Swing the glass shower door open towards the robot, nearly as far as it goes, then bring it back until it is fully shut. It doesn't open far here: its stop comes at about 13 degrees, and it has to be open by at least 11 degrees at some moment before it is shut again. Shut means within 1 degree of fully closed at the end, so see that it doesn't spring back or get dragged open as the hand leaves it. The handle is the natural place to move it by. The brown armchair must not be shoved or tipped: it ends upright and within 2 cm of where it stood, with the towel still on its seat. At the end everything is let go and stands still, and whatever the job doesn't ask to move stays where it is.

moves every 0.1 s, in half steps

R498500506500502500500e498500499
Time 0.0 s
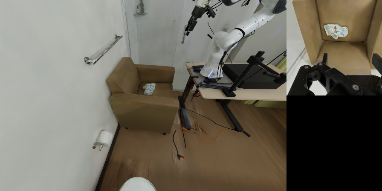C544 R589546479475594522478517404088e725494474

R494502521502508501500e494496495
R489504547506520502500e486492489
R481506579510532503500e476486481
R473508611513544506500e464482474
R470510639517554508500e452476470
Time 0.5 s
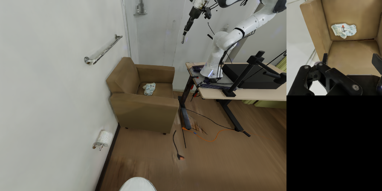C544 R587547489478593530463520410088e722492472

R470512662520562510500e441472469
R475512681524568511500e432470470
R484512696527572514500e424468473
R495512707529574515500e416466477
R507512714532576518500e411466484
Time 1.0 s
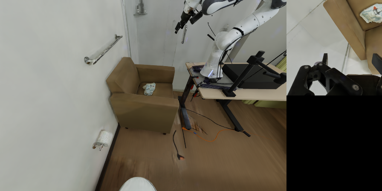C544 R586549524490585552426529439088e710487467

R521514720534576519500e408468491
R534516722535574520500e403468500
R546518720534572522500e403470510
R558520714534568522500e404472519
R569522707534564522500e407476528
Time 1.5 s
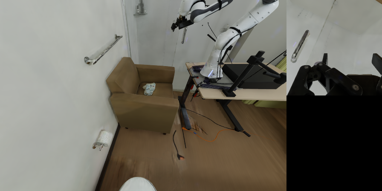C544 R596553564510571570405527486088e695482467

R578524696534558522500e412478538
R585528684534554522500e418482543
R590532667532548520500e426484549
R592536651528542519500e434488552
R592538636526536518500e442490554
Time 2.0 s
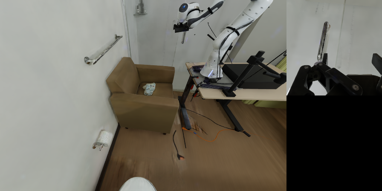C544 R614559596528557577404515524088e682479474

R588536620522532517500e452494554
R582534603520526516500e460496550
R572532587517522514500e469498546
R560528570513518513500e476498540
R545522553510512510500e482500532
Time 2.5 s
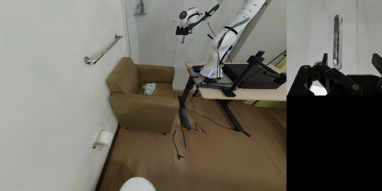C544 R630566613537551577409504541088e676479482

R528512539507506508500e487500523
R513504526506502505500e493500512
R503498515
R497496510
R497496508
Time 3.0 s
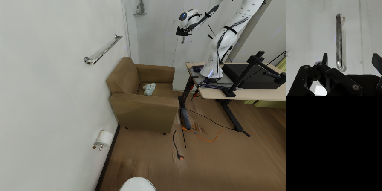C544 R633567616538550578410501543088e674479484

R497496508
R499498507
R501498506
hold
hold
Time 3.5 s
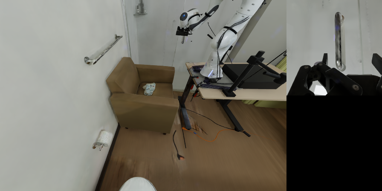C544 R633567617537550578410500543088e674479484

hold
hold
hold
hold
hold
R515514522500502500476
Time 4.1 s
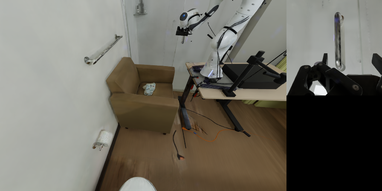C544 R633567617537550579410500543086e674479485

R529530543500502500476
R543544562499502502479
R535542556497502500489
R537544560497502500484
R536544564499502502487
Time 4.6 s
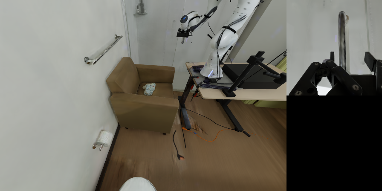C544 R640573625538549578410500544060e672479492

R538546568499500502486
R533540559499500502493
R528536555
R521530547
R517524544
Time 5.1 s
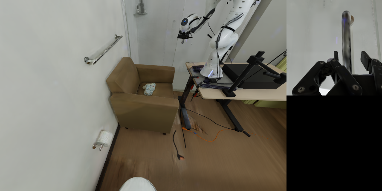C544 R646580635538550578410500544050e670481502

R514522537
R512518533
R510514526
R510510523
R510508520
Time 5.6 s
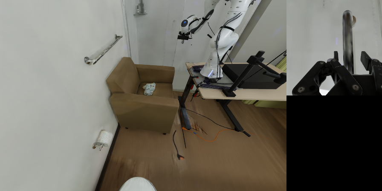C544 R648583640538550578410500544050e668482507

R508508519
R508510519
R506508515
R504504511
R502502507
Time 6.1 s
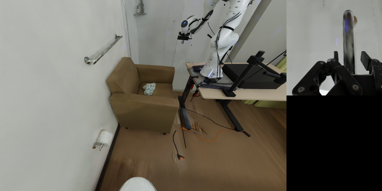C544 R649585642538550578410500544050e668483510

R502498504
R503498502
R503498502
hold
hold
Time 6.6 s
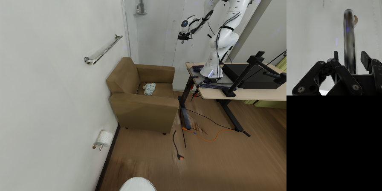C544 R650585643538550578410500544050e668483510

hold
R497498498
R497498498
hold
hold
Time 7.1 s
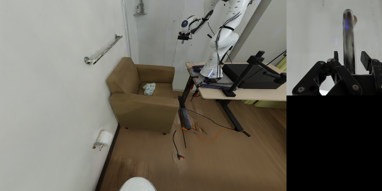C544 R649585643538550578410500544050e668483510

hold
hold
R500500497500500500460
R498500496500500500460
R499500494500500500460
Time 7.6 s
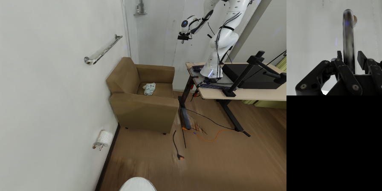C544 R649585643538550578410500544032e668483510

R498500493500500500463
R497500478500496500472
R491498463500492500478
R490500431500488500478
R490500403499484502478
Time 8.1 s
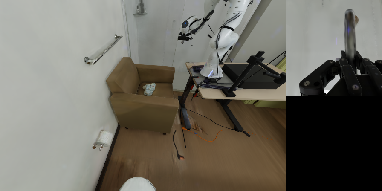C544 R650585641537549579409500542022e669482508

R490500390499482502490
R492500374497482500490
R495500371497480500490
R496500375497482500490
R496500398497486500490
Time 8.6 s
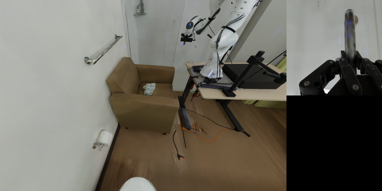C544 R649585625528550582405501533022e673479495

R499498410499488502490
R500498426499490502490
R499498436499490502490
R499498446500492500490
R499498453502494501490
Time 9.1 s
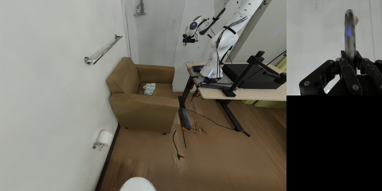C544 R649585615524550583404501527022e677478486

R498498460
R498498463502496501490
R498498463500496503490
R498498463499494502490
R498498463
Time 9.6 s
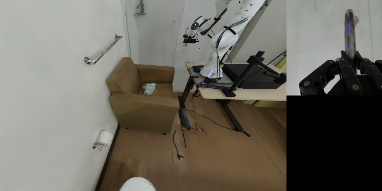C544 R650585612523550584403501526022e678479482

R499498469
R498498473
R497498478
R496498482
R497498485
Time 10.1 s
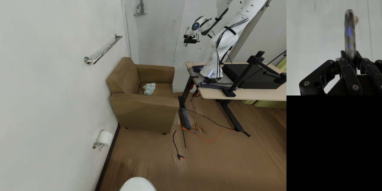C544 R650586610522550584403501525022e679479480

R497498485
R497496488
R496496492
R495496496
R494496501
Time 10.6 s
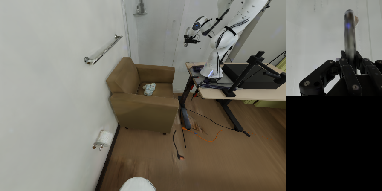C544 R650586608521551584403500524022e680479478

R495496503
R495496506
R495496506
R495496506
R495496506
R495496506
R495496506
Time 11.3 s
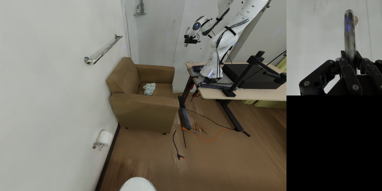C544 R650586608521551583403500524022e680479478

R493496535503504500490
R489496565503510500490
R487496594503514500490
R487494620504518498490
R487494620504516498490
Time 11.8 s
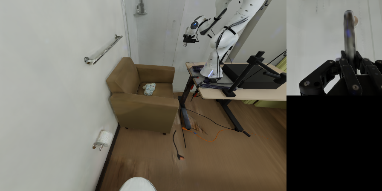C544 R650586614525552582404499529022e677479484

R490494629505516497490
R492496633505518497490
R493496609504514495490
R494496605504512495490
R497496597504512495490
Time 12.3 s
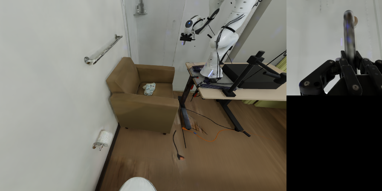C544 R649585629532553579408499538022e672480498

R497496579505508494490
R498496574505508494490
R498496570505506494490
R497496562504506495490
R498496557504506495490
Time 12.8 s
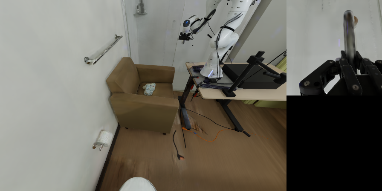C544 R649585637535553577409498542022e670481505

R498496554505504494490
R499496550505504494490
R499496550505504494490
R499496550504504495490
R498496544504502495490
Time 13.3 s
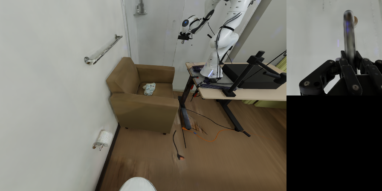C544 R650585641537553577410498545022e669482508

R498498544505502494490
R498498544505502494490
R499498540503502492490
R499498537503502492490
R497498533502502494490
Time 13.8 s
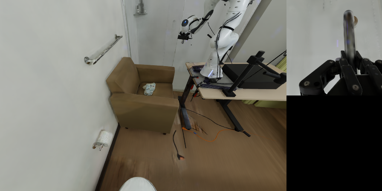C544 R650585643538553576411498545022e668483510

R498498532503500492490
R498498532503500492490
R498498532505500494490
R498498532505500494490
R498498532505500494490
R498498532505500494490
R498498532505500494490
R498498532505500494490
R498498532505500494490
R498498532505500494490
R498498516505498494524
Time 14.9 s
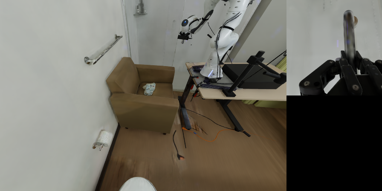C544 R650585643538553576411498546022e668483510

R500500500505496494524
R498496496505496494524
R504498488502498494515
R501482460502500494511
R496466433502502494500
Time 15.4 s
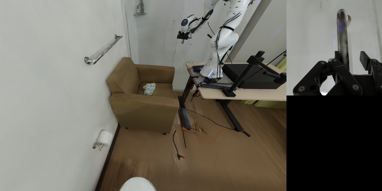C544 R646583642535552578410498543049e669482507

R481440401502502494521
R474422375501502493518
R475408361502504491535
R493410354501508488526
R522444390499510489517
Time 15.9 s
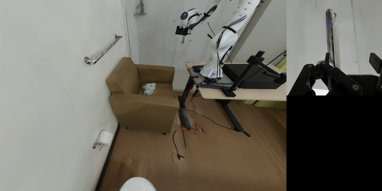C544 R631566623531551580408495539084e673479489

R546478429499512489508
R561508464497512490500
R562526485496512489500
R557530492496512489500
R554528496496512489500
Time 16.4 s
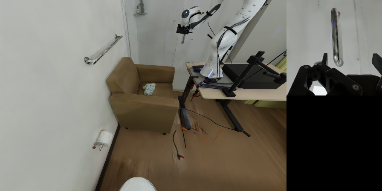C544 R633563617534550580409497541088e676479481

R542522498496510492500
R526514500498506496500
R509506502
hold
R494498501
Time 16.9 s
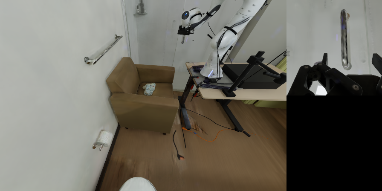C544 R638565616538550577410500544088e676479481

R493498502
R496498502
R498498503
R499498504
R499498504
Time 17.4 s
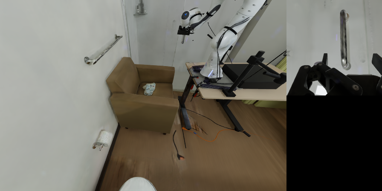C544 R637565616538550578410500544088e676479482

R498498503
R498498503
hold
hold
hold
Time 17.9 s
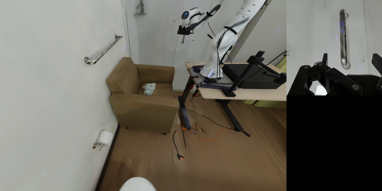C544 R637565617538550578410500544088e676479482

hold
hold
hold
hold
hold
